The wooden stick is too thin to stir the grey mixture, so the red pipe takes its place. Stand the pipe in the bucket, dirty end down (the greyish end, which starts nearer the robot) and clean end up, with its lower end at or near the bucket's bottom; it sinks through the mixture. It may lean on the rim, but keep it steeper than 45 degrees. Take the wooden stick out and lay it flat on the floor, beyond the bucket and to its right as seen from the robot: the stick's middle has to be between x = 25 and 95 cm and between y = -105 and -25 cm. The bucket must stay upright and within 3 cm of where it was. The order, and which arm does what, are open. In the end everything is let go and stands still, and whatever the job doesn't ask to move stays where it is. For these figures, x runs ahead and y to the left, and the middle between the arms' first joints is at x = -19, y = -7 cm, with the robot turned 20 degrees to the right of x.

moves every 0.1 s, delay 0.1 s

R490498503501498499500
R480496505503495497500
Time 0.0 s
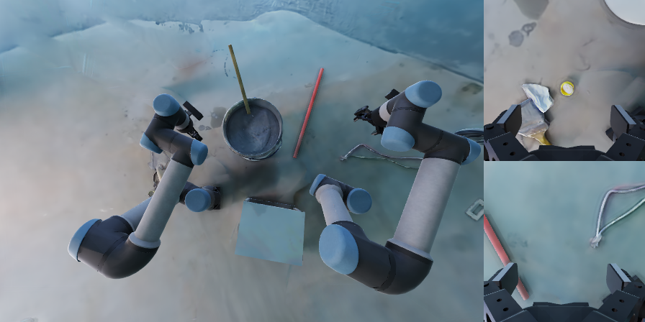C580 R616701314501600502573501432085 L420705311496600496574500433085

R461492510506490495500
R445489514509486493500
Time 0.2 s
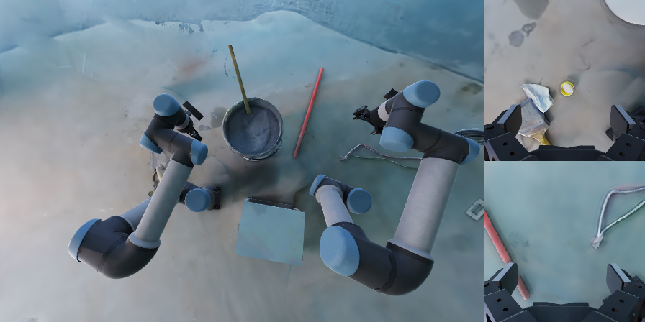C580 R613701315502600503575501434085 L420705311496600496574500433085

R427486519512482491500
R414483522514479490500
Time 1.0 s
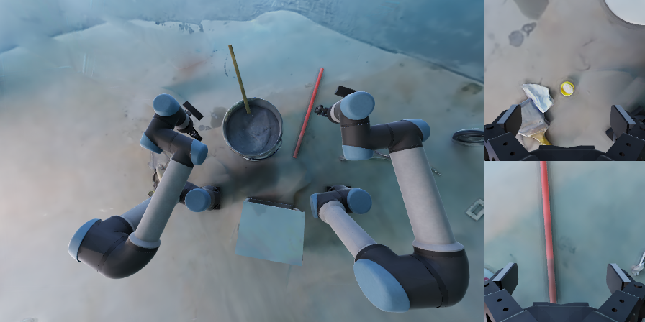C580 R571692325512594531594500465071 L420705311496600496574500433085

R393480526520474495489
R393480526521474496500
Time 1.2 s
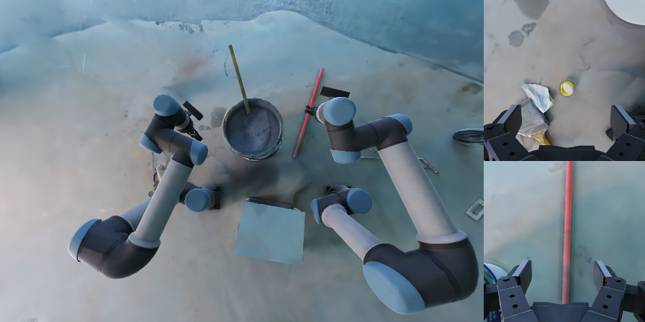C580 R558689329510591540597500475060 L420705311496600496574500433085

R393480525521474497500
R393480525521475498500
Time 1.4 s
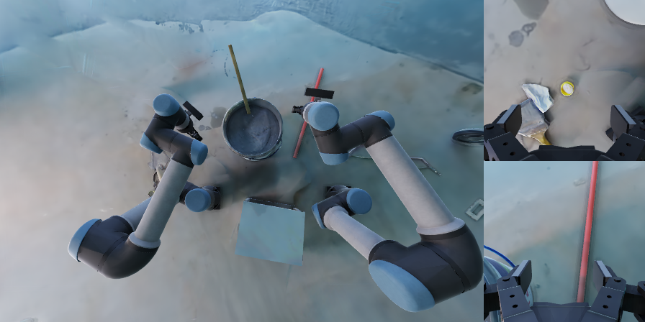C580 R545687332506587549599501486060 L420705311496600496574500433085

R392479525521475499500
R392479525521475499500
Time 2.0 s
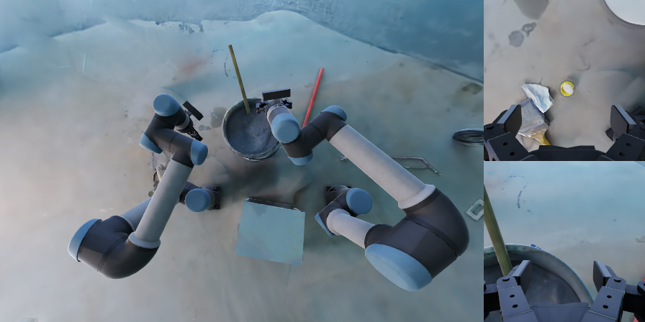C580 R507679341487571569598501518060 L420705311496600496574500433085

R428487516514483503500
R441490513511486502500
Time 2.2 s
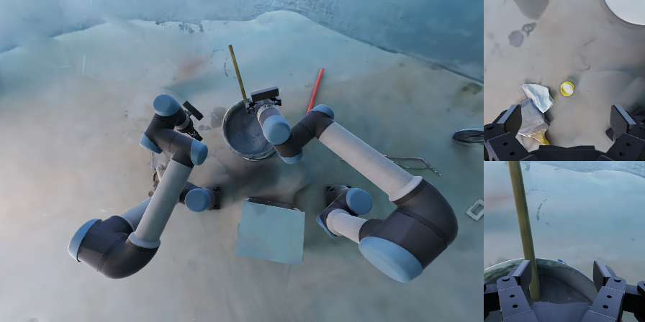C580 R496677343480566573597500526060 L420705311496600496574500433085

R460494509507490502500
R475497505504494501500
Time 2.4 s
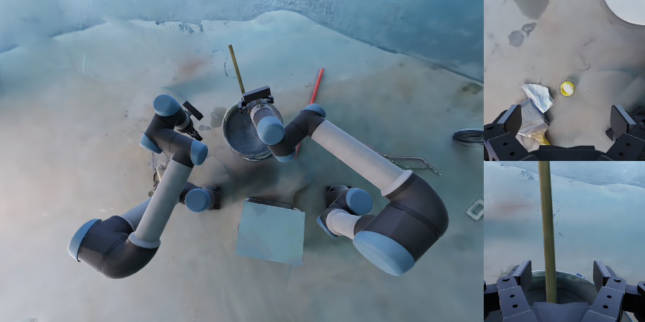C580 R490675344476562574595500531060 L420705311496600496574500433085

R486500503502497500500
R493501501
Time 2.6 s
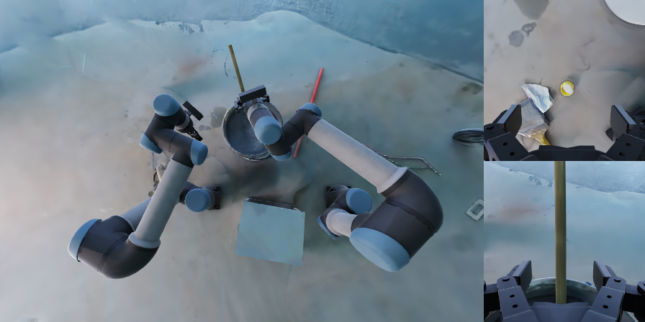C580 R487675345474561575594500533060 L420705311496600496574500433085

R496502500
R498502500
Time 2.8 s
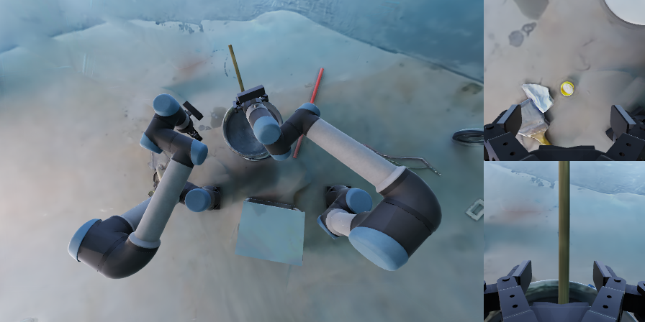C580 R487675345473561575594500533060 L420705311496600496574500433085

R499502500
hold
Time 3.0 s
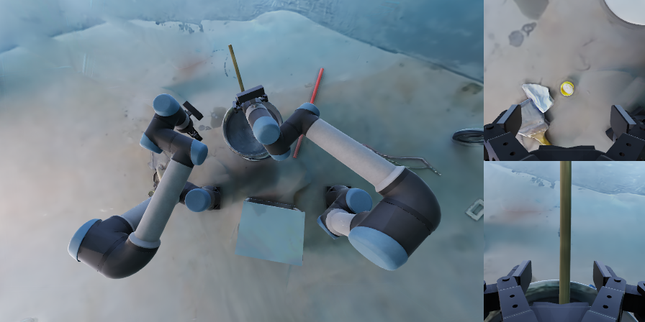C580 R486675345473561575594500534060 L420705311496600496574500433085

hold
hold
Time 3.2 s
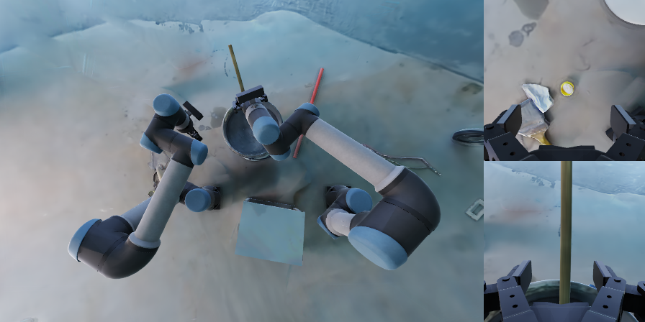C580 R486675345474561575594500534060 L420705311496600496574500433085

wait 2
R498506508
R496512516
R493521528
R490528537
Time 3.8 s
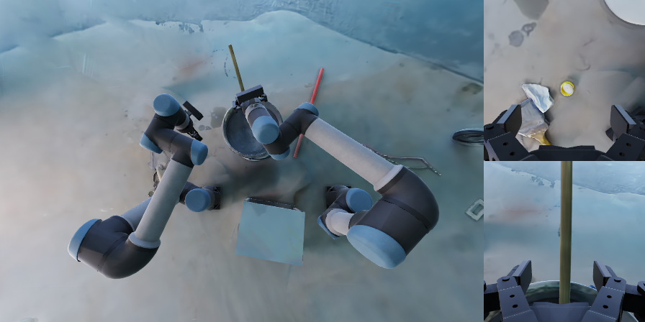C580 R485677347474561575594500533060 L420705311496600496574500433085

R489530539
R489530539
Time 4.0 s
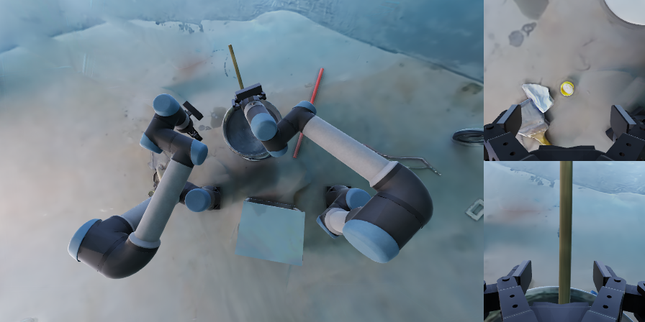C580 R484681351474561575594500533060 L420705311496600496574500433085

R491525533
R493520527
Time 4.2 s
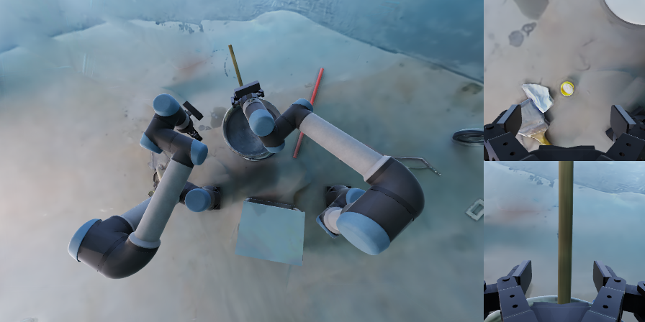C580 R483684356474561575594500533060 L420705311496600496574500433085

R495513518500500500460
R497508511500500501460
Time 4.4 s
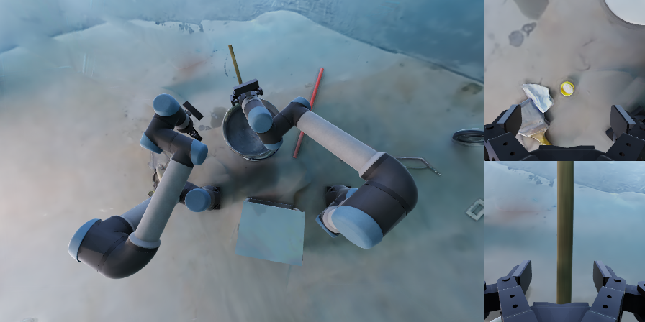C580 R482686359474561575594500533060 L420705311496600496574500433085

R499504506500500501460
R500502504
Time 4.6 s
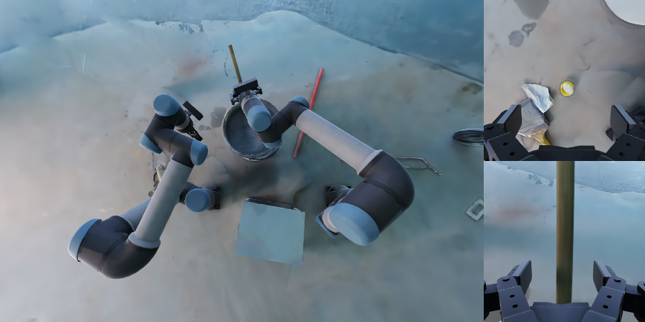C580 R481687360474561575594500534046 L420705311496600496574500433085

R500501502500500500460
R500500502500500500469
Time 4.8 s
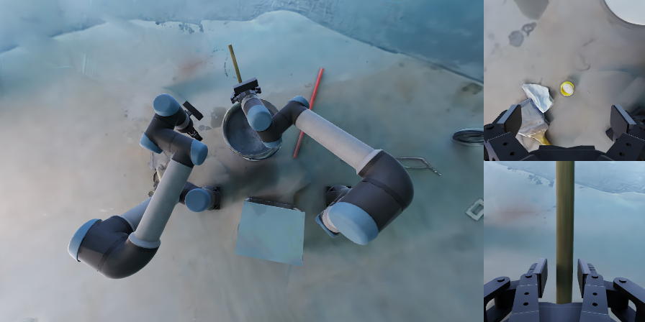C580 R481687360473561575594500534020 L420705311496600496574500433085

R500500501500500500480
R500500501500500500480
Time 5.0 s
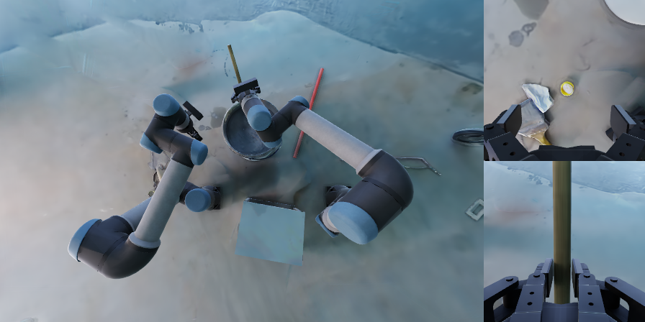C580 R481687360473561575594500534016 L420705311496600496574500433085

R500500501500500500484
R500500501500500500484
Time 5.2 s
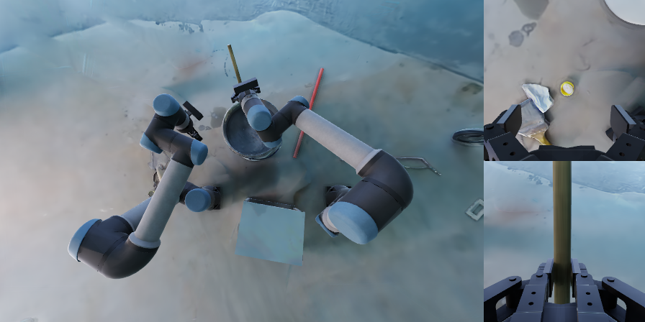C580 R481687360473561575594500534016 L420705311496600496574500433085

R500500501500500500484
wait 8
R500490502
R499480504
R498462508
R500500500
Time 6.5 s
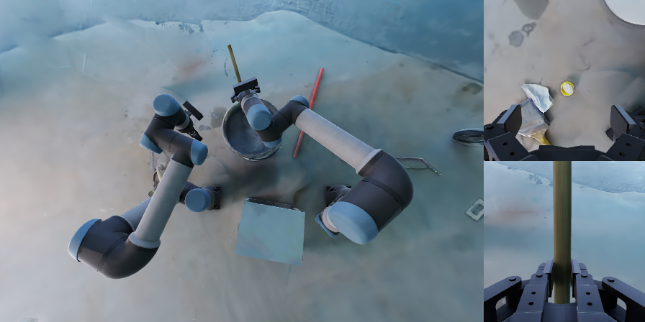C580 R481687360473561575594500534016 L420705311496600496574500433085

R500500500
R501507497
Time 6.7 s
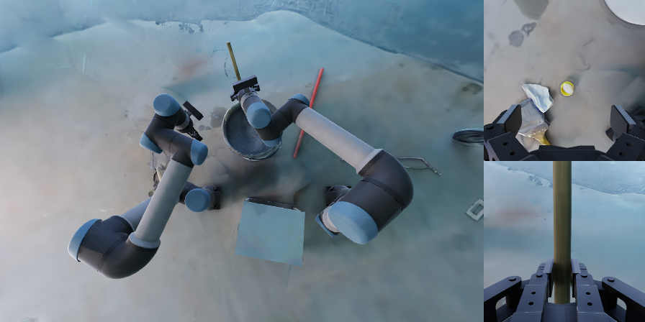C580 R481685361473561575594500534016 L420705311496600496574500433085

R501507497
R501505498
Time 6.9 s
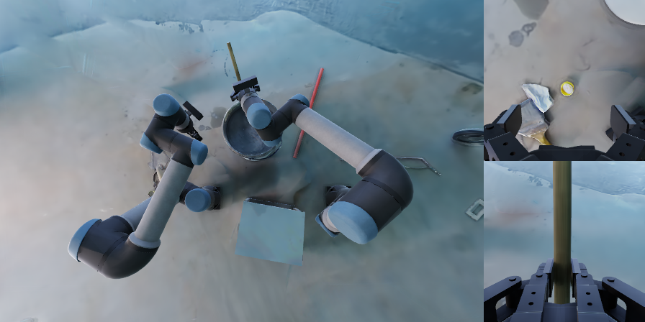C580 R481686361473561575594500534016 L420705311496600496574500433085

R500504498
R500503498
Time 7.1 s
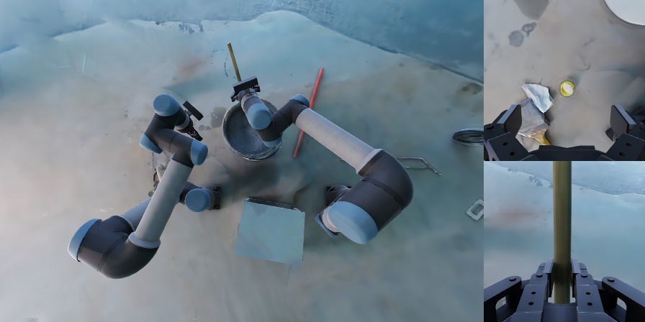C580 R481686361473560575594500534016 L420705311496600496574500433085

R500503498
R500503498
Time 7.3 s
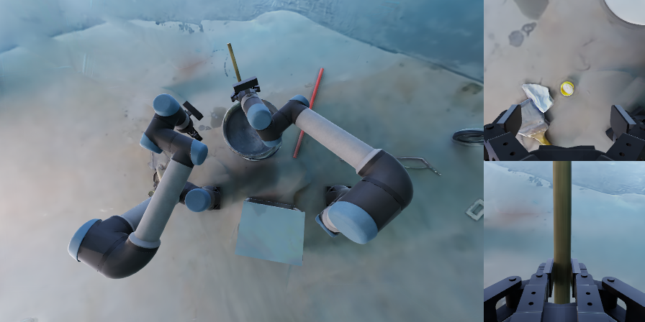C580 R481687361473560575594500534016 L420705311496600496574500433085

R500502499
hold
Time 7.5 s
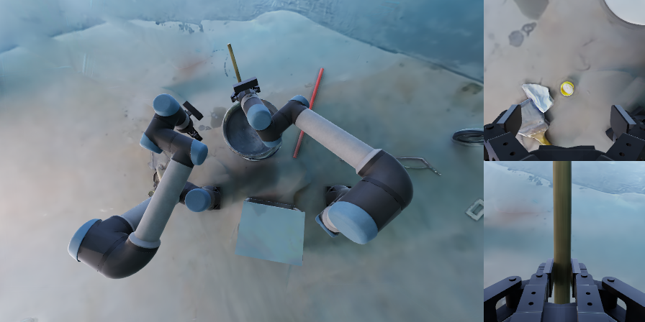C580 R481687360473561575594500534016 L420705311496600496574500433085

hold
hold
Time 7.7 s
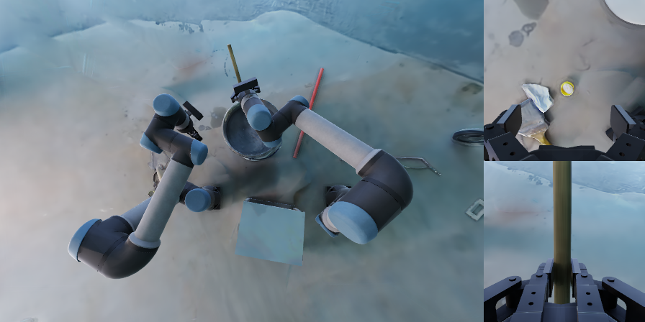C580 R481687360473561575594500534016 L420705311496600496574500433085

hold
R500494501
R499489502
R498478504
R498467506
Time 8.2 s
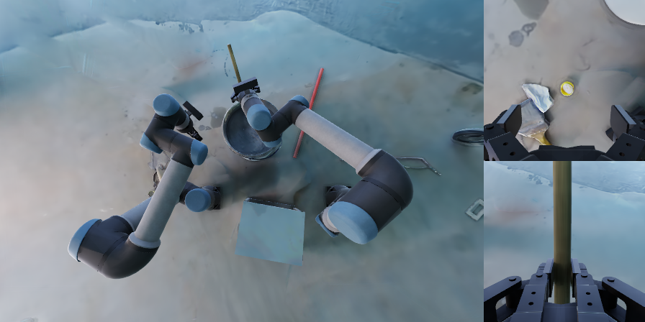C580 R481687360474561575594500534016 L420705311496600496574500433085

R498453510
R498441512
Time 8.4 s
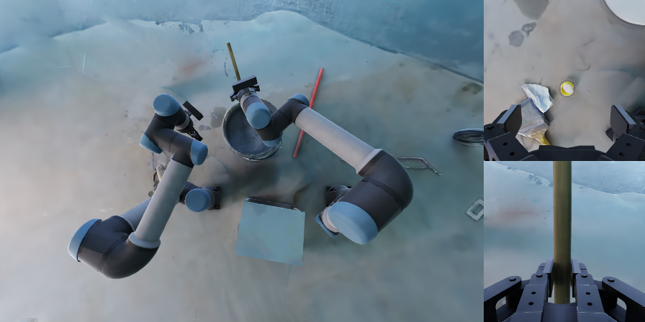C580 R480684361474561574594500534016 L420705311496600496574500433085

R503427518501503501490
R508417523501506501490
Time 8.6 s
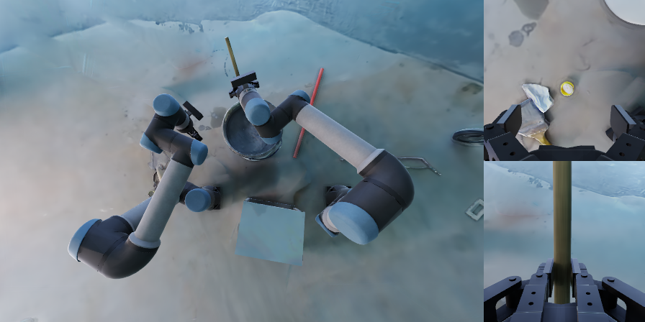C580 R480677363474562574594499533016 L420705311496600496574500433085

R521413531500512501490
R533412538498517500490
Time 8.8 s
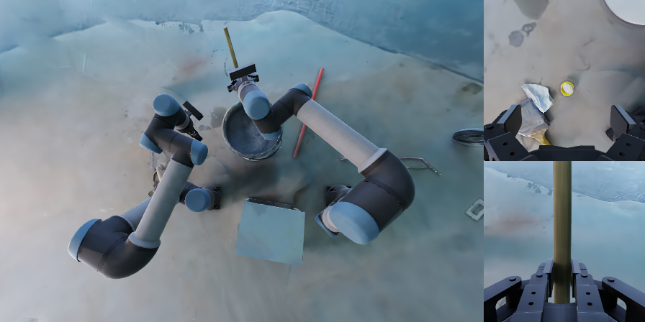C580 R481668366476562575595500531016 L420705311496600496574500433085

R548421541494522500490
R559432544491525500490
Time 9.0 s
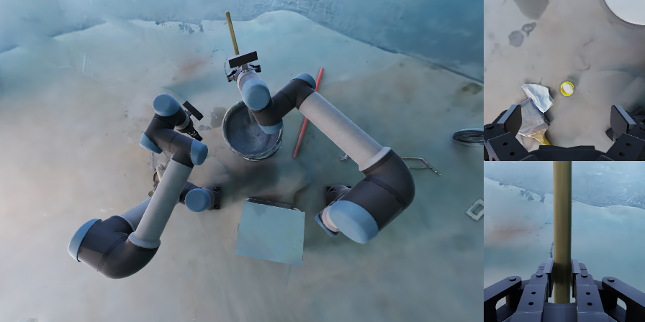C580 R485658371482563576597500524016 L420705311496600496574500433085

R563449540488526500490
R564462537487525500490
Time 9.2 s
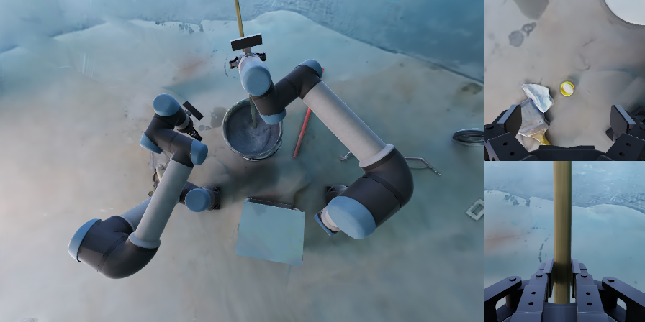C580 R492650376490566574599500513016 L420705311496600496574500433085

R557474530488521500490
R550483524489518501490
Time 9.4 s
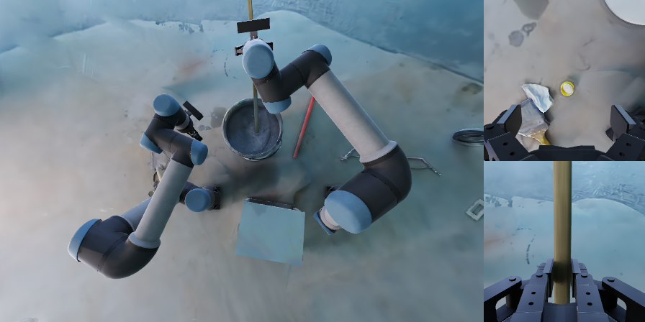C580 R499647380498570571600501503016 L420705311496600496574500433085

R536489517493512501490
R523493511496508501490
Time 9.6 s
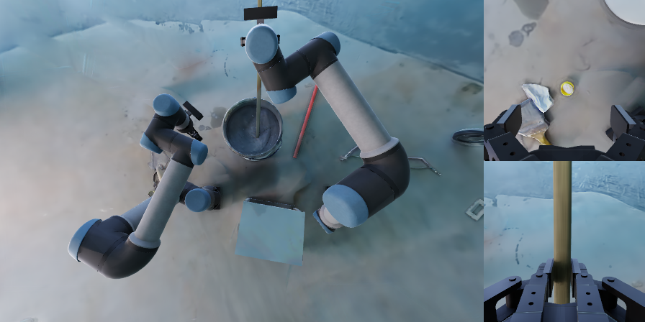C580 R504645383502573568600501496016 L420705311496600496574500433085

R514495506498504501490
R507496503
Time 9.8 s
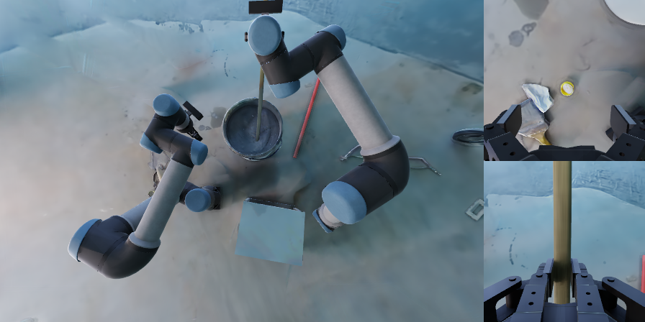C580 R507645384504574567600501493016 L420705311496600496574500433085

R504496502
R502496501
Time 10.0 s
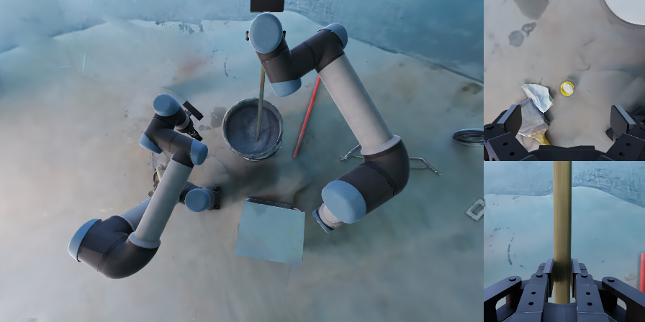C580 R507645384504575566600501493016 L420705311496600496574500433085

R502496501
R501497501
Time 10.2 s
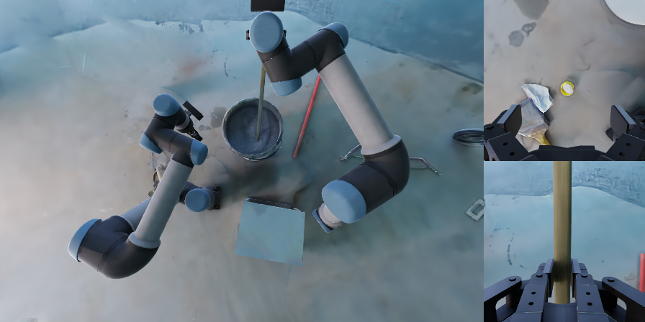C580 R508644385504575566600501492016 L420705311496600496574500433085

hold
hold
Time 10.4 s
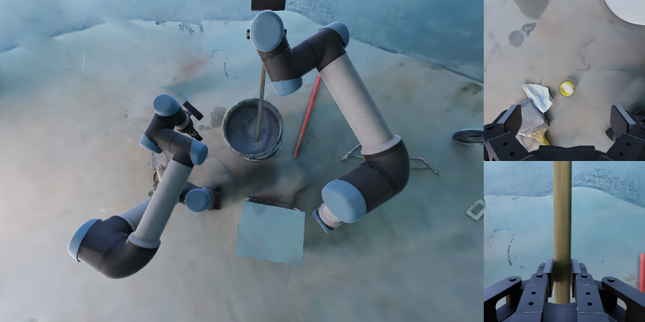C580 R508644385504575566600501492016 L420705311496600496574500433085

hold
hold
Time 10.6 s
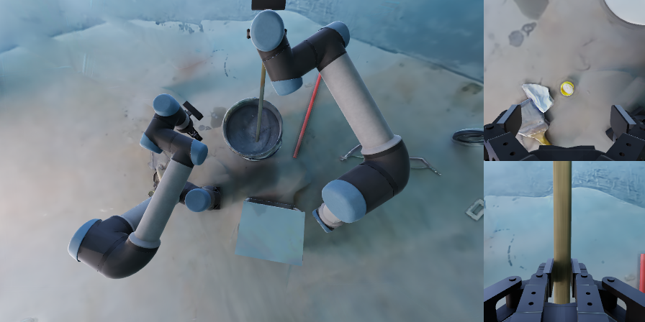C580 R508644385504575566600501492016 L420705311496600496574500433085

hold
R507500506498502500490
R515499513496505500490
R531505521492509501490
R545511528488512502490
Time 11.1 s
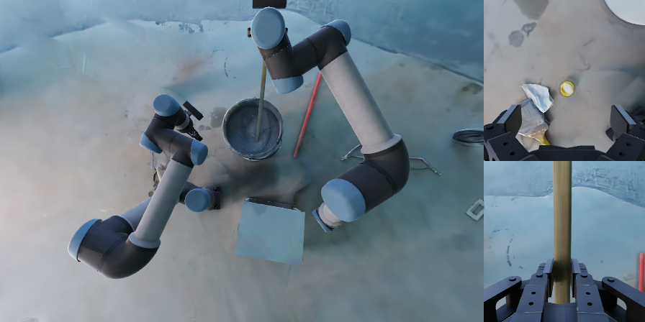C580 R510644387506576565599501490016 L420705311496600496574500433085

R562521531483515504490
R574529532480517506490
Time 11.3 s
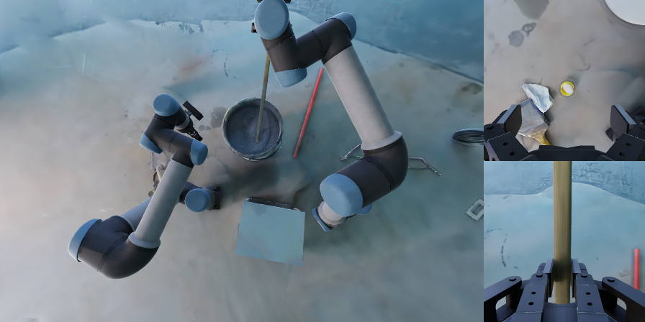C580 R516645390508579560599501485016 L420705311496600496574500433085

R583537530477516507490
R588542527476516509490
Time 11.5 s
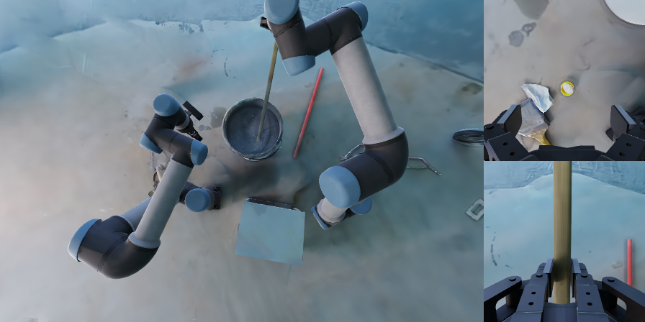C580 R525649395510584553597502478016 L420705311496600496574500433085

R590547524475513509490
R590549522476511510490
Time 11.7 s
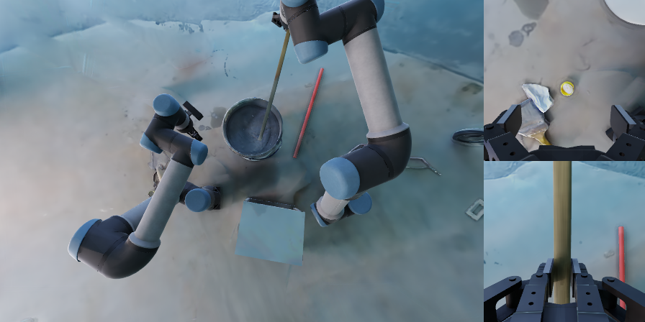C580 R536654398510590543596503471016 L420705311496600496574500433085

R589552522477508509490
R588554522478506509490
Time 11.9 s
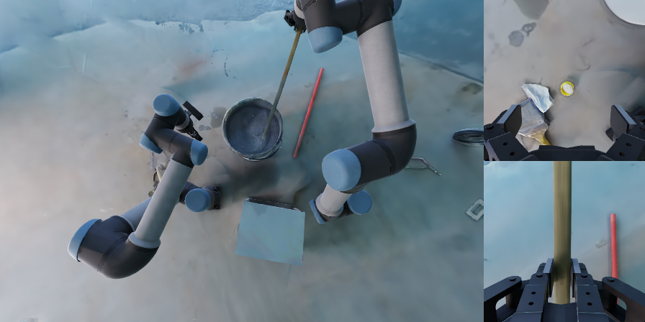C580 R546660401508594533594503467016 L420705311496600496574500433085

R586557524480504508490
R584559525482503507490
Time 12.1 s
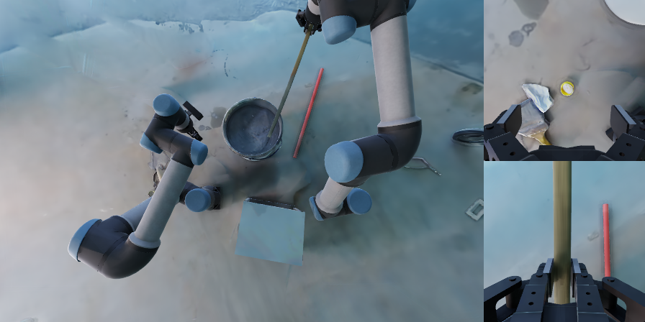C580 R557666404506597524593503464016 L420705311496600496574500433085

R581563527484501506490
R579566528487500505490
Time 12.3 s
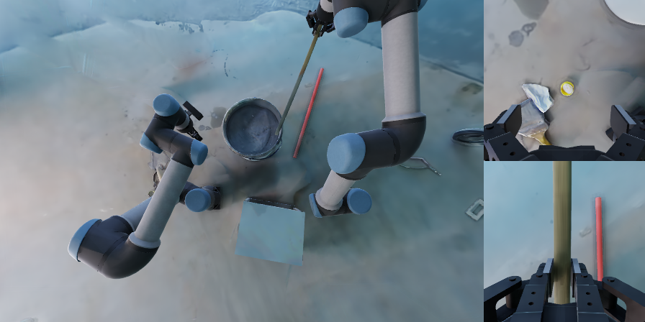C580 R567673407503598517593503463016 L420705311496600496574500433085

R576570529489500504490
R574573530491499503490
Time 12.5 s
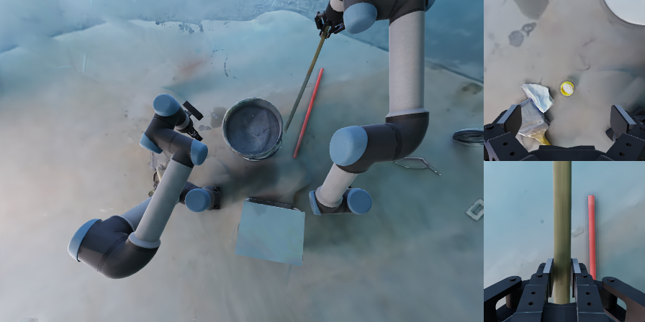C580 R576680411502599512593503463016 L420705311496600496574500433085

R571576530492499502490
R569578530494498501490
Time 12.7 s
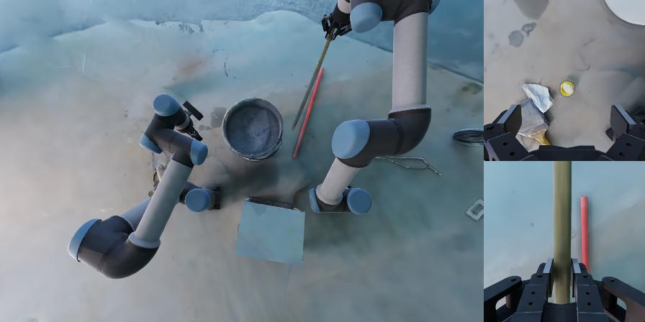C580 R585689415501600509593503463016 L420705311496600496574500433085

R567580530495498501490
R566581530495498500490
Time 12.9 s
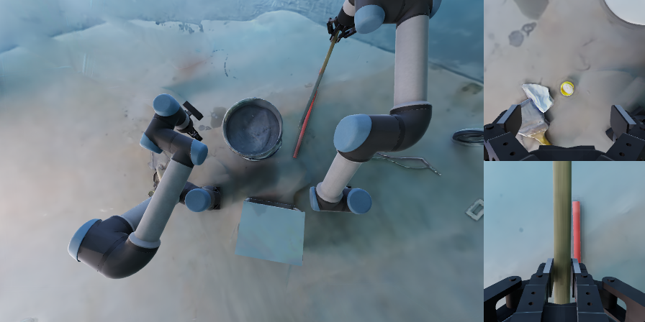C580 R593698419500600507593502464016 L420705311496600496574500433085

R565582530496498500490
R563584530496498500490
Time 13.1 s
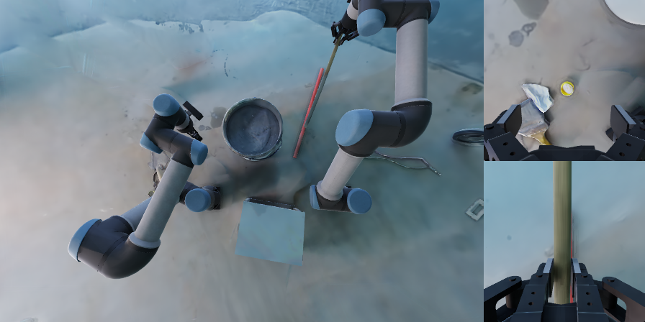C580 R601707423500600505594502465016 L420705311496600496574500433085

R561586529497498500490
R560587529497498500490
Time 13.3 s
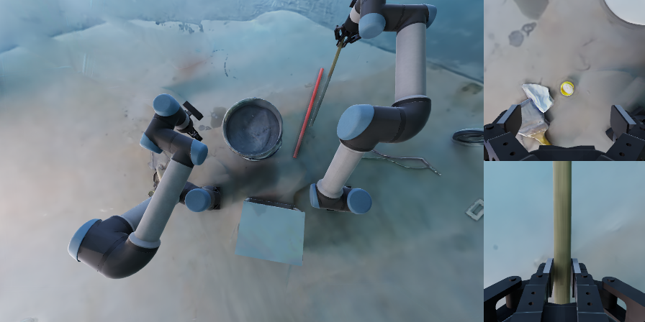C580 R608716427500600504594501466016 L420705311496600496574500433085

R557589527
R554590526
